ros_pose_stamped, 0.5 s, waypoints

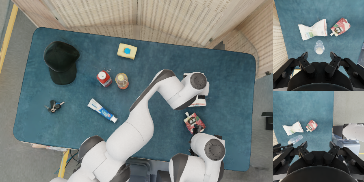R 337 -249 322, 3 0 -100, -100 3 -3, 85. L 575 -195 208, 1 1 -100, -100 -1 -1, 85. Camera 378 21 1486, 13 2 -99, 14 -99 0
right_pose: {position: {x: 0.3368, y: -0.2490, z: 0.3215}, orientation: {x: -0.696, y: 0.718, z: -0.009, w: 0.012}}
right_gripper: {position: 0.0850}
left_pose: {position: {x: 0.5746, y: -0.1946, z: 0.2084}, orientation: {x: -0.711, y: 0.703, z: -0.002, w: 0.005}}
left_gripper: {position: 0.0848}

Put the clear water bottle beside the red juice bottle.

left_pose: {position: {x: 0.5740, y: -0.1962, z: 0.2070}, orientation: {x: -0.711, y: 0.703, z: -0.001, w: 0.001}}
left_gripper: {position: 0.0850}
